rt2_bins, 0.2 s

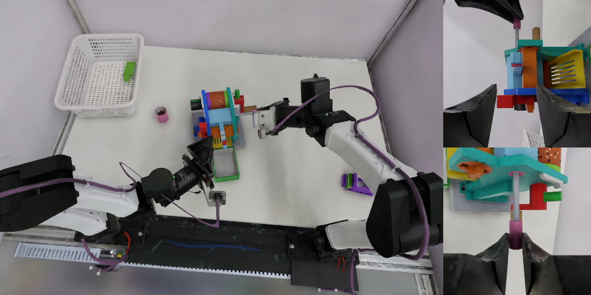R 346 -104 169, 32 81 -50, 69 16 70, 16. L 223 32 167, 69 -73 -3, -5 -1 -100, 49. Camera -122 -14 829, 46 2 -89, 7 -100 1

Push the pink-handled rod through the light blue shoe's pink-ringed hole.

0 128 129 128 128 128 128 255 128 128 128 128 128 128 107
